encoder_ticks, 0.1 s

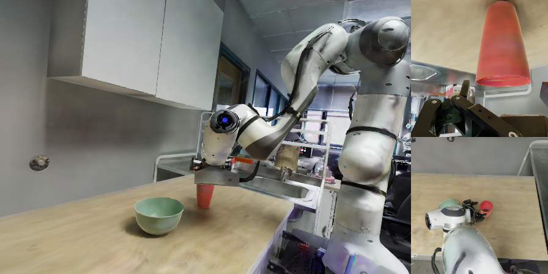R joints -14 -3 44 -143 -65 121 132, 482 77 146, 45 -67 -59, 82 57 -1, 88. Camera 107 754 331, 52 -85 -5, -85 -52 12
1888,2009,2551,424,1305,3423,3548,88

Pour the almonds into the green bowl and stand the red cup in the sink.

1867,2071,2523,431,1230,3456,3588,87
